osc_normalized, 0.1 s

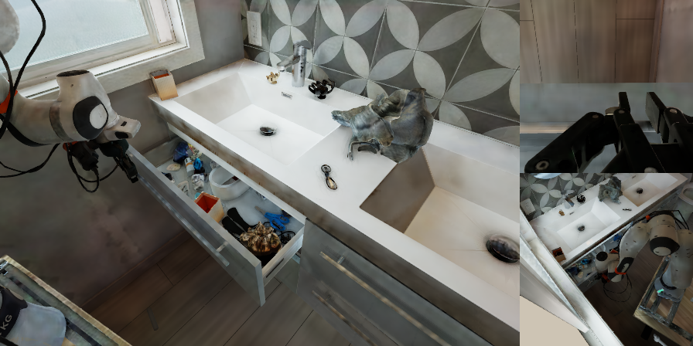R 430 187 -123, 1 -2 -100, 30 95 -2, 19. Camera 106 -475 434, 63 36 -69, 46 -89 -5

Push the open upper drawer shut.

[0.114, -0.035, 0.000, -0.012, -0.036, 0.000, 0.53]
